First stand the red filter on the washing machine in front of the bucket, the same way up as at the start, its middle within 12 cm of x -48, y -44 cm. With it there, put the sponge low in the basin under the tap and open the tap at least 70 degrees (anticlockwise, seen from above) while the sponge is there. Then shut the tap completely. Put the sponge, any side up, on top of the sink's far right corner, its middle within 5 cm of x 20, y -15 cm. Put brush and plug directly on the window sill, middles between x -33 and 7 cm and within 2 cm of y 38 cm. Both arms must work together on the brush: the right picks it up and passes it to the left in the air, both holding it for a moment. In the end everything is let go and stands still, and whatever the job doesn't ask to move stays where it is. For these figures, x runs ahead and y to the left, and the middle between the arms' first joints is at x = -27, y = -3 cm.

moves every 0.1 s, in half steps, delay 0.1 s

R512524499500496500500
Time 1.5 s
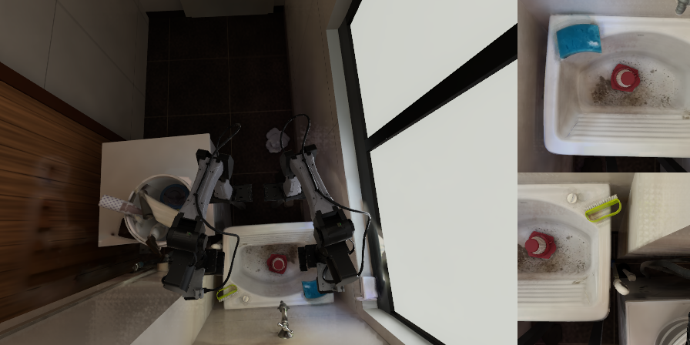C578 R458698210504589454400502495094 L546698215504588453400501494094

R524546498502494500500
R546584497502488502500
R563596491498484504500
R573610485494482504500
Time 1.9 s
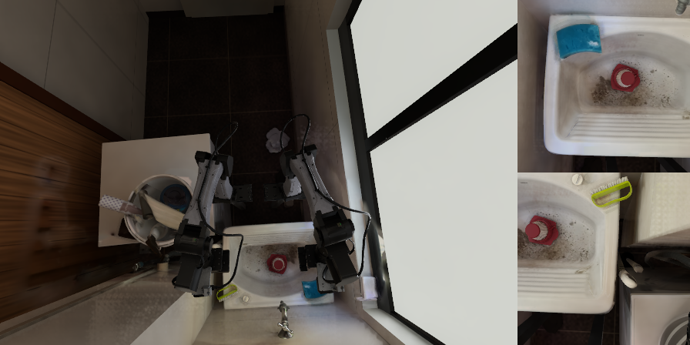C578 R463711211507592461401503489094 L546698215504588453400501494094

R572614475490484503500
R574620469488486503500
R575620465486486501500
R577618462484486501495
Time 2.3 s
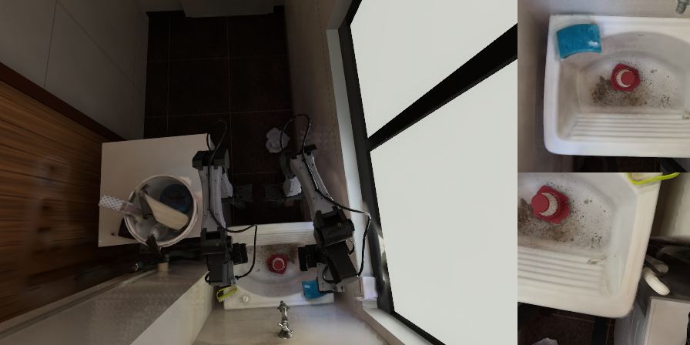C578 R476735213510594468403502476094 L546698215504588453400501494094

R579620458486486499495
R581628456488486499500
R583632456490486499500
R585630456488484497500
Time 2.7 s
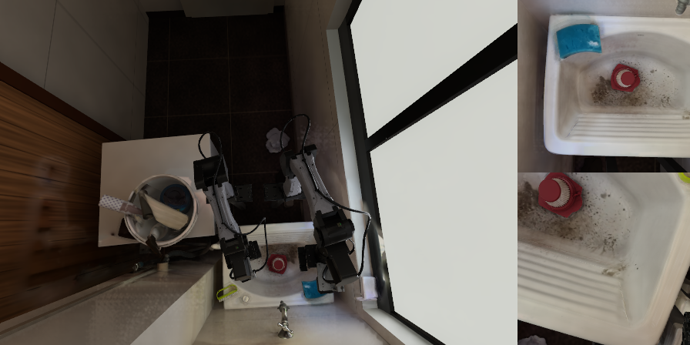C578 R488759213512595472406501465090 L546698215504588453400501494094

R590628454488484497500
R590628454488484495500
R592630455488486495500
R590632450486490495500
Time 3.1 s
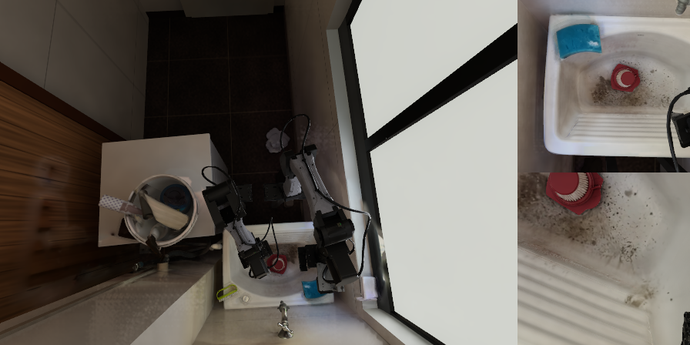C578 R500784211513596476411501454090 L546698215504588453400501494094

R590634446486492493500
R591626429485496491500
R592620417481500489500
R582602422483502491500
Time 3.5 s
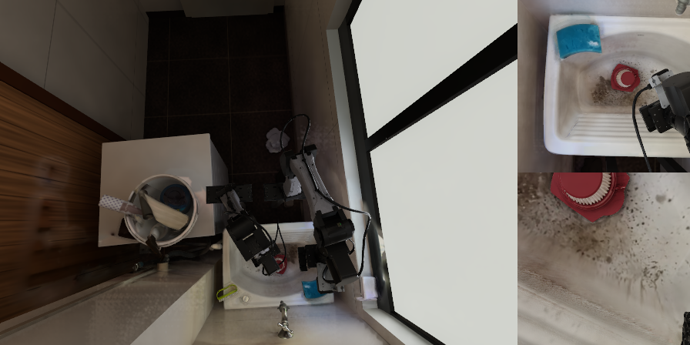C578 R511810208513597479414500448090 L546698215504588453400501494094

R567588437486502493500
R550566454488504493500
R539554465492504495500
R526534480494504498500
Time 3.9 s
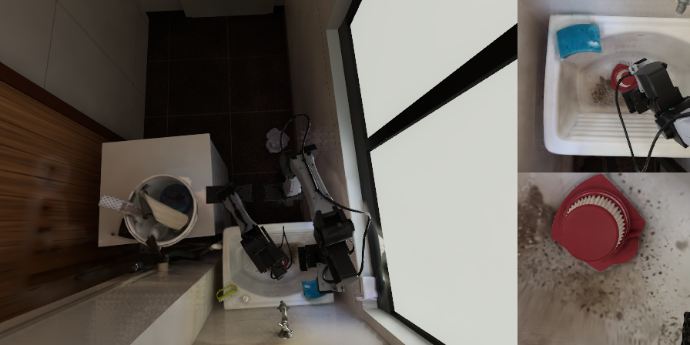C578 R520825200516595474414500448090 L546698215504588453400501494094

R517518487
R511508493
R508506495
R508508497
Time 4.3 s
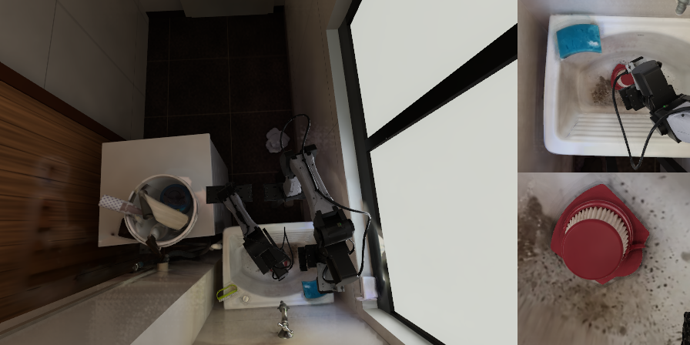C578 R521827198517595473414500449090 L546698215504588453400501494094

R506508496
R506508498
R502506500
hold
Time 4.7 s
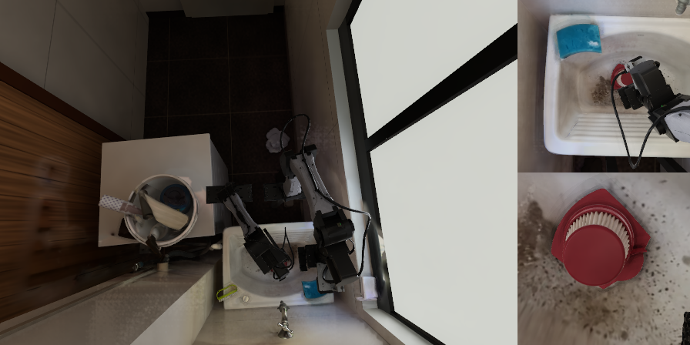C578 R522828197517595472414500449090 L546698215504588453400501494094

hold
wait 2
R504522494
R509544489
R513562483
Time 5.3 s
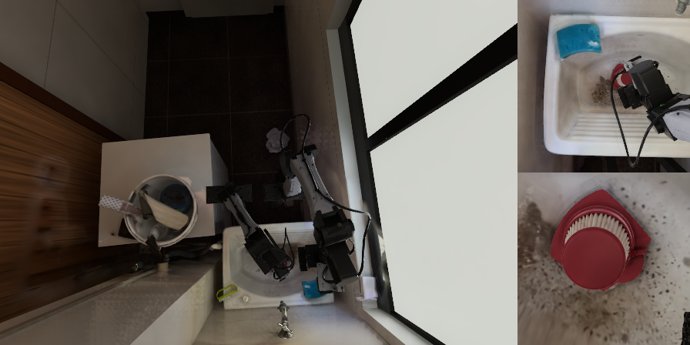C578 R523830197516594472414500450090 L546698215504588453400501494094

R513566485
R513556485
R513546485
R511536487
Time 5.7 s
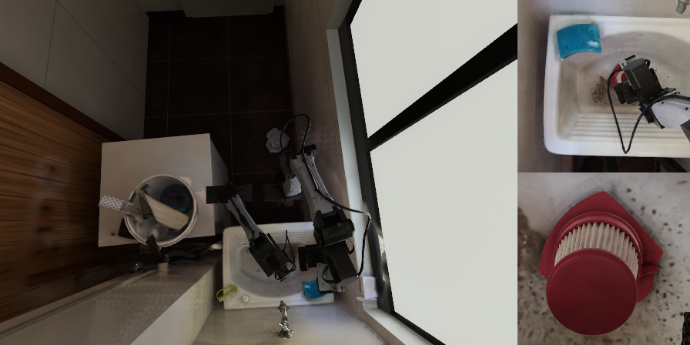C578 R525841194516595472414500450090 L546698215504588453400501494094

R509530489
R507526490
R506524494
R504518496
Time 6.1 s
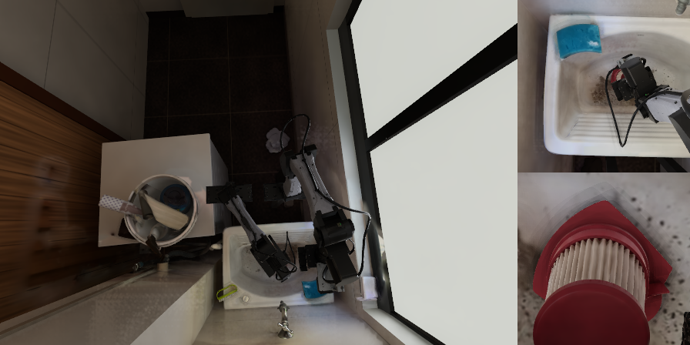C578 R526846192516594472414500450090 L546698215504588453400501494094

R502516498
R500510500502500500495
R500506500502500500495
R498502504502500502490
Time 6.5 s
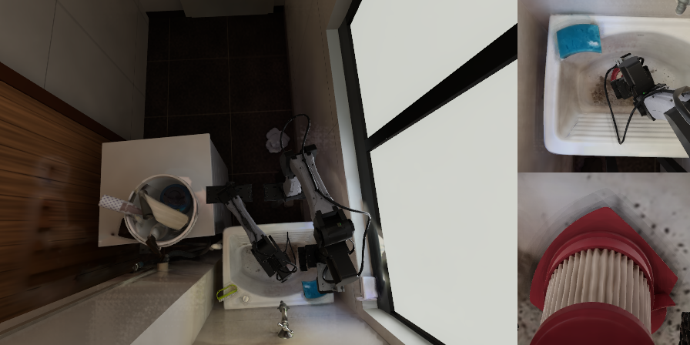C578 R527848191517594471414500450086 L546698215504588453400501494094

R496504504502500502490
R496504506502500502490
R496504506502498502490
R496496506502498502490
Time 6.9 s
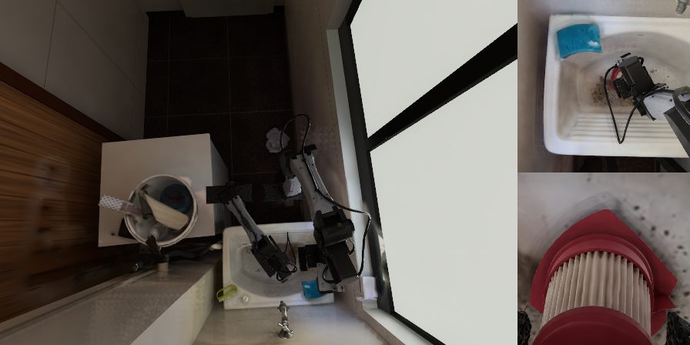C578 R527848191517594471414500450072 L546698215504588453400501494094

R496488506502500502490
R496476506502500500490
R496464506502500502490
R498446504502498500490
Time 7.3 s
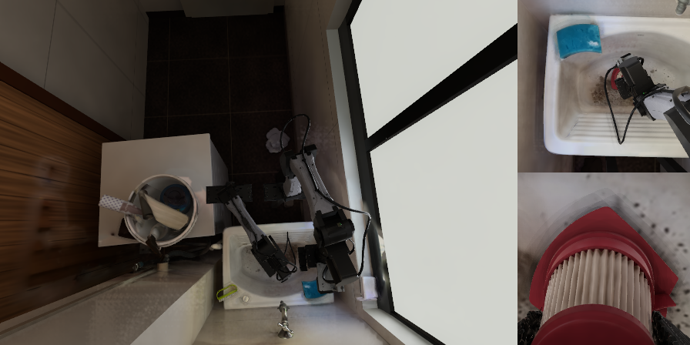C578 R527849192516594472414500450057 L546698215504588453400501494094

R500428500502498500490
R498404498500498500495
R503384486496498498495
R505372480494498496495
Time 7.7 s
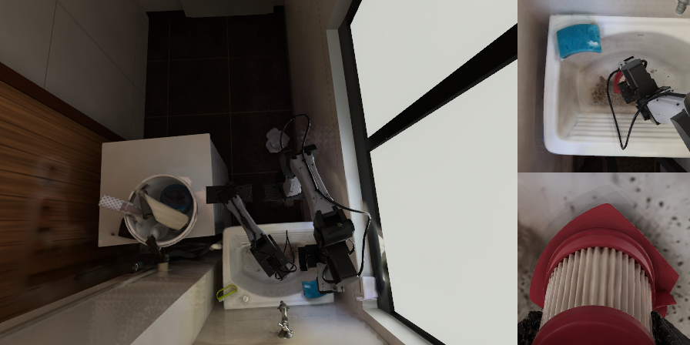C578 R524843195514596475414499450057 L546698215504588453400501494094

R504372478494498496505
R497390484496498496500
R491408491
R490436495
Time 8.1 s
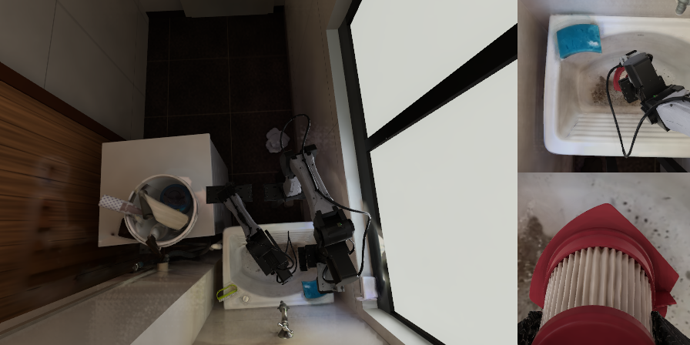C578 R526827193516595472414500450057 L546698215504588453400501494094

R490456497
R492466493
R495466492
R497464488
